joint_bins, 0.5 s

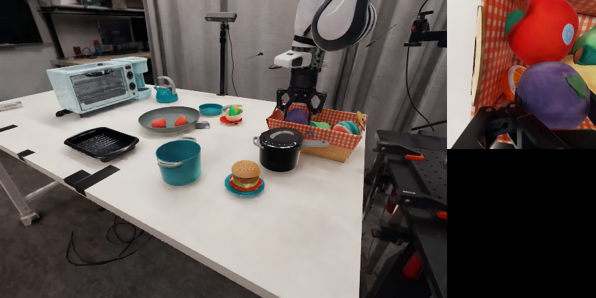R joints -26 19 5 -143 -4 163 -109, 438 -168 85, 1 -1 -100, -100 -2 -1, 67. Camera 395 513 354, 35 -80 -49, -92 -39 -2

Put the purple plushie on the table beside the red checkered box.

107 111 124 151 134 87 98 78
